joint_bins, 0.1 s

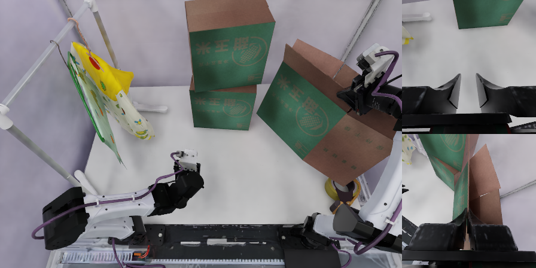R joints -24 78 116 -73 -48 -42, 296 -314 446, 80 46 -39, 57 -79 22, 2. L joints -64 64 24 2 -49 -30, 221 112 109, 90 -14 -42, -16 -99 -1, 36. Camera -147 24 953, 53 5 -85, 3 -100 -5

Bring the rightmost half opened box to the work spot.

137 130 127 127 125 123 0 128 128 128 128 128 128 109
